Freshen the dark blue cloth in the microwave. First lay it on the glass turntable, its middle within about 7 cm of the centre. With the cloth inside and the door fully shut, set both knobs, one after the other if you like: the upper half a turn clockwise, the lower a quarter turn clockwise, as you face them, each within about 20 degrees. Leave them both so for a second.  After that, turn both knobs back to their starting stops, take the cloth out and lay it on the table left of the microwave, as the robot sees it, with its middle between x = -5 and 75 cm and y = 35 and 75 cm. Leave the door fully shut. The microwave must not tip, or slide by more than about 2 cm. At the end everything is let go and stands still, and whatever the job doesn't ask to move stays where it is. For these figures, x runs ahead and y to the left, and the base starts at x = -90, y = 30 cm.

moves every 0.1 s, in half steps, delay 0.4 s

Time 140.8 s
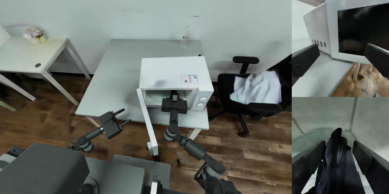C556 R533697384515533593599501484049e570687265 L453692345585500553553500415086e333701264 E500528

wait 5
R486498454503478504500
R472496408505458507500
R473498391506454509500
R473494391506452509500
R472478409505454517500
R473462428504456526500e568458421
R475442450504458532500
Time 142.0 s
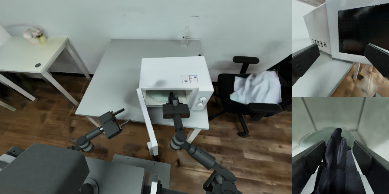C556 R528696372495530595600504504050e580687254 L452692345585500553553500415086e333701263 E500528

R476432466502460536500
R478410478502464534500
R479394483501470528500
R487386494500484510500 L535486480500502500500
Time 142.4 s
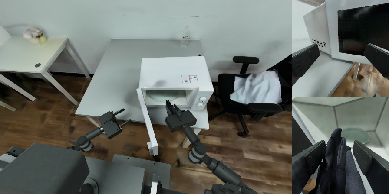C556 R522689355459522588591518538050e597680236 L453692345585500553553500415086e333701264 E500528

R492386503497494496500 L570470459500506500500
R492390510499498492500 L581462451500508500500e520498580
R490392514498500490500 L581462451500508500500
R469420520500502490500 L590478468
